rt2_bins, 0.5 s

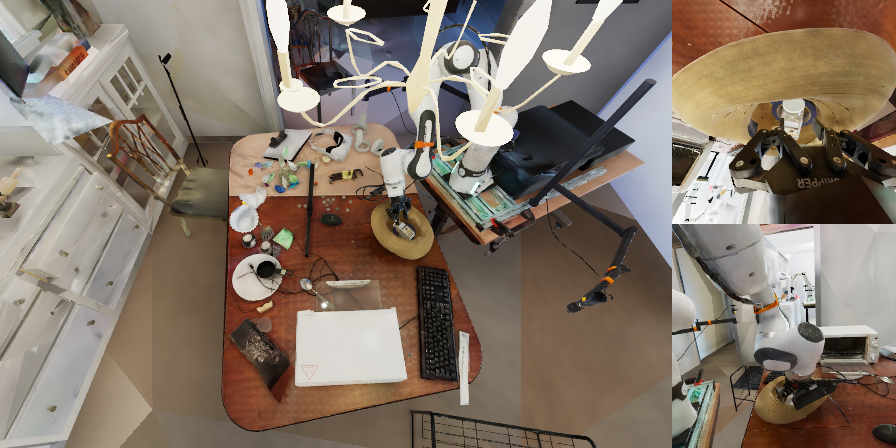R 388 45 90, -5 51 -86, -98 -21 -7, 54. Camera 991 578 1195, -24 -49 -84, -90 43 0

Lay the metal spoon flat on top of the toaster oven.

0 128 131 118 129 128 129 101
